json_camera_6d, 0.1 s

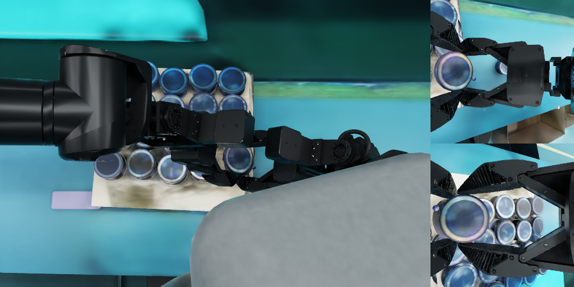R 45 36 787, -67 5 74, 15 -97 19, 58. L 46 27 744, 56 24 79, -12 97 -21, 61. Camera 948, 0 -19 -98
{"right": {"position": [0.045, 0.036, 0.787], "rotation": [-0.729, -0.238, -0.642, 0.147, -0.970, 0.192], "gripper": 0.058}, "left": {"position": [0.046, 0.027, 0.744], "rotation": [0.817, -0.018, -0.577, -0.124, 0.971, -0.206], "gripper": 0.061}}

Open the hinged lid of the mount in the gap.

{"right": {"position": [0.045, 0.033, 0.785], "rotation": [-0.763, -0.215, -0.609, 0.140, -0.976, 0.170], "gripper": 0.040}, "left": {"position": [0.048, 0.026, 0.742], "rotation": [0.843, 0.006, -0.537, -0.131, 0.972, -0.194], "gripper": 0.040}}
